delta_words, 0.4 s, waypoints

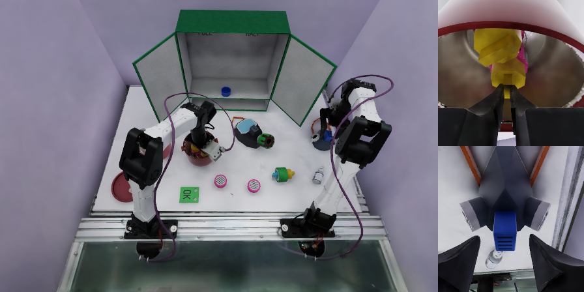R 494 770 494, 1 100 1, 99 -1 -16, 61. L -107 780 449, 2 100 -1, -64 0 -77, 9. Camera 850, 0 87 49, 100 0 0

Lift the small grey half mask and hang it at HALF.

R right 2 down 13 near 6 tipnear 1 cw 1 tipleft 1 close 1 L left 3 down 3 near 3 tipaway 1 close 9
